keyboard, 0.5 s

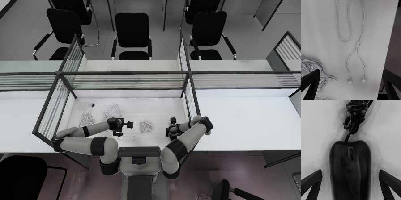R 194 1274 522, -2 96 27, 100 0 9, 79. L -222 1156 493, 1 100 -1, 0 -1 -100, 89. Camera 1302, 1 83 55, 100 -1 0

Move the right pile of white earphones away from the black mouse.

R> r3 w1 z2
